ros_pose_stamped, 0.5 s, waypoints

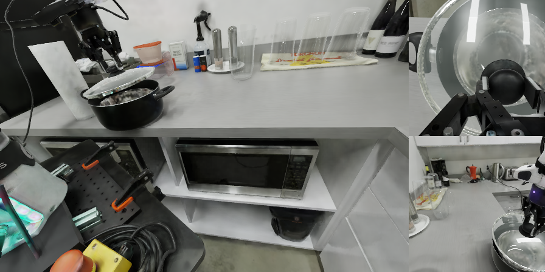R 343 188 185, 8 -12 -99, -51 85 -14, 47. Camera 113 -427 284, 56 59 -58, 65 -75 -13
pose: {position: {x: 0.3425, y: 0.1877, z: 0.1852}, orientation: {x: -0.269, y: 0.961, z: -0.068, w: 0.022}}
gripper: {position: 0.0473}

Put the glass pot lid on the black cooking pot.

pose: {position: {x: 0.3424, y: 0.1863, z: 0.1683}, orientation: {x: -0.270, y: 0.960, z: -0.068, w: 0.019}}
gripper: {position: 0.0075}
